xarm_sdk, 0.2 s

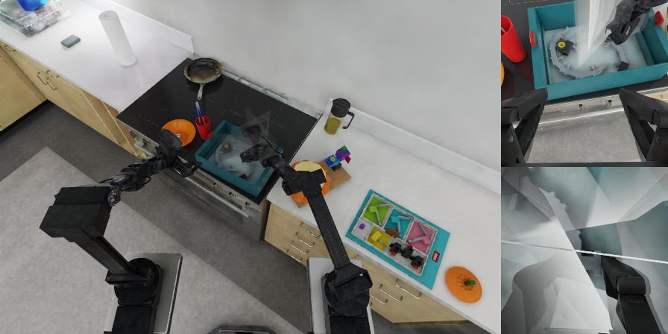R 591 -9 26, 47 24 -85, 45 -89 0, 36. L 427 208 250, 61 -51 -60, -64 -77 0, 78. Camera -99 -23 1082, 51 2 -86, 5 -100 1
right.set_servo_cartesian([591.4, -8.6, 26.2, -179.7, -31.5, 26.5])
right.set_gripper_position(392)
left.set_servo_cartesian([427.0, 207.7, 250.3, 179.6, -53.2, -39.4])
left.set_gripper_position(848)

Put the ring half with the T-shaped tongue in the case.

right.set_servo_cartesian([589.7, -9.0, 24.8, -180.0, -31.3, 26.8])
right.set_gripper_position(0)
left.set_servo_cartesian([427.0, 207.6, 250.3, 179.7, -53.1, -39.4])
left.set_gripper_position(850)
